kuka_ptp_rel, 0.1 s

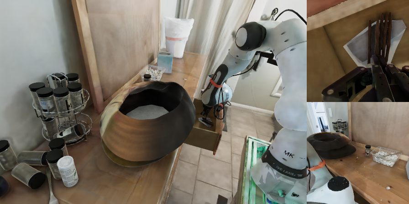R joints -49 50 -4 -116 -15 171 -25, 345 -465 63, -3 -13 -99, 20 97 -13, 4. Camera 240 594 789, 37 -76 -53, -88 -48 6

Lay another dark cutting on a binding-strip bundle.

PTP_REL {A1 -0.07, A2 -0.04, A3 0.03, A4 -0.04, A5 -0.10, A6 0.01, A7 0.04}
GRIP(0.3)
